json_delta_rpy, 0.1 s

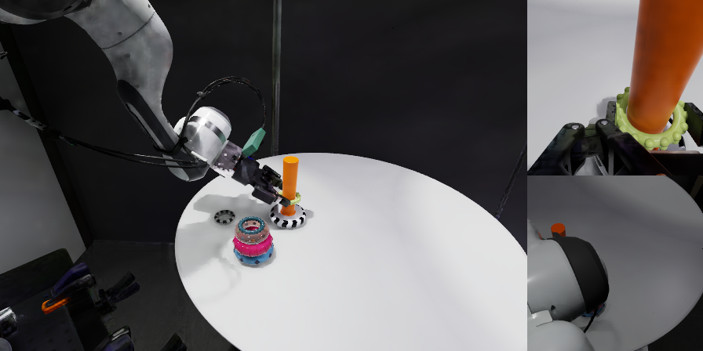R 686 -75 77, 50 -69 -52, -81 -59 1, 65. Camera 185 -493 500, 61 63 -48, 71 -70 -1

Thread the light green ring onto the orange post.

{"arm": {"position": {"x": -0.7, "y": 0.3, "z": -5.6}, "grip": 0.28}}
